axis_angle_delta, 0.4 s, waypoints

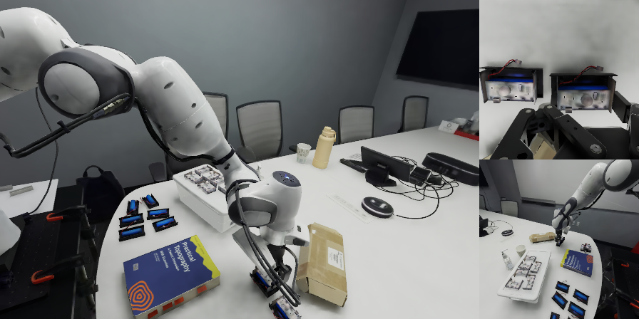R 639 -267 46, -1 -1 -100, -9 100 0, 70. Camera 293 -611 664, 47 76 -45, 87 -49 8

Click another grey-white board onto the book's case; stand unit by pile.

position: -0.4 -0.2 -1.7; rotation: 0.27 0.00 -0.96 1.0; gripper: 3.0
